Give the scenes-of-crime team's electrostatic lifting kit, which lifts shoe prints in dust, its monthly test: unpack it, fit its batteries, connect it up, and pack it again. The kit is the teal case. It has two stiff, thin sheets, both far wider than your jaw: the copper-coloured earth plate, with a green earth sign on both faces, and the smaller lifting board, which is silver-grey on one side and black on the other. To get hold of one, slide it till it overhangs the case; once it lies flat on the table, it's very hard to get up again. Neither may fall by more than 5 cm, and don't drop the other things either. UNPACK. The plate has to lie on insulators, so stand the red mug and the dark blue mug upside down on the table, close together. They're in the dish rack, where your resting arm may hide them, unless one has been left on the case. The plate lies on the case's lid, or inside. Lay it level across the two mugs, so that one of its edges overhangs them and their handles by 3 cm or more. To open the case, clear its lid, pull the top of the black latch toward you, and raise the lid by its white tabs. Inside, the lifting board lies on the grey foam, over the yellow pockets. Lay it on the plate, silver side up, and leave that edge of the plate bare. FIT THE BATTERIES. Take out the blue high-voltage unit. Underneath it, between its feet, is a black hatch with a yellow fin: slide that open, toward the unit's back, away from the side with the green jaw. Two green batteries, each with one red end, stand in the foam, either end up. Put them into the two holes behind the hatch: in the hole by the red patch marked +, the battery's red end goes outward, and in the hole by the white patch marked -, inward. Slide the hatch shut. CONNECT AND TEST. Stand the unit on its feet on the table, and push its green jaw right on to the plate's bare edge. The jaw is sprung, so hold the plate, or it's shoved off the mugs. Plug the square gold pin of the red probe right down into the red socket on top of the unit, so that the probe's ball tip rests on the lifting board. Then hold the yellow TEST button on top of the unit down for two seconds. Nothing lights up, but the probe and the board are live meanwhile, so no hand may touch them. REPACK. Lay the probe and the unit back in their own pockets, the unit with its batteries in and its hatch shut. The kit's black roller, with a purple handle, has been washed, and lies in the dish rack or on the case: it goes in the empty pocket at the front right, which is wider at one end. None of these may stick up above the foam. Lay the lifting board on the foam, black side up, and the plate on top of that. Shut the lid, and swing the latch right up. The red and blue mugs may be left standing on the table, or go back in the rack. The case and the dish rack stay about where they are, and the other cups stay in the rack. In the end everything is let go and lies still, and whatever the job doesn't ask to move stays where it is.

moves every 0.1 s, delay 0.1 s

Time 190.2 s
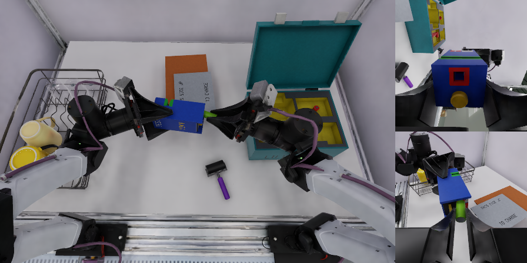C565 R510620319408489539538503592017 L488625321592504540503400504060

R499501497
R499501497
R499501497
R499501497
R499501497
R500501498
R500501498
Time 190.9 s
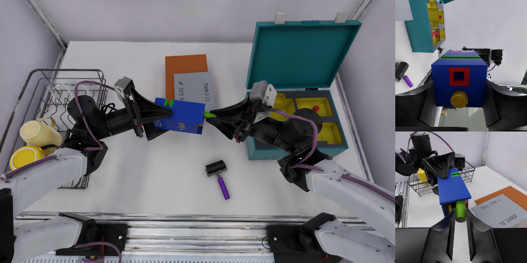C565 R509620319408489538538503592017 L488625320592504539503400504060

R500501498
R500501498
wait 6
R499500500500496501490
R499499501500494502490
R498498502500491502490
R498497503500490503490
R497497504499489502490
R496496505499489501490
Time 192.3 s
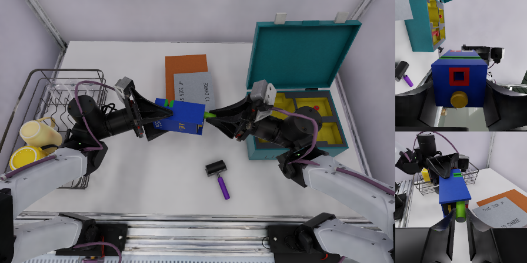C565 R509620319406487531531502595017 L488625320592504539503400504060

R496496505499489501490
R496496506498489501490
R495496506498490501490
R493496506498491501490
R495495505499494500490
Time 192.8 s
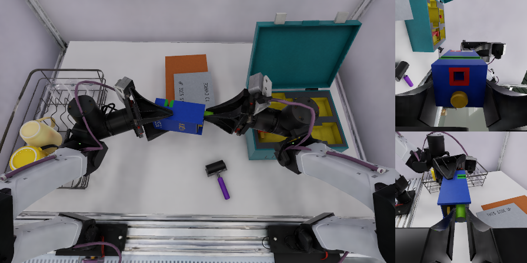C565 R507620321403486519519502598017 L488625320592504539503400504060

R497495505499497500490
R499496504
R499496504
R499496504
R499496504
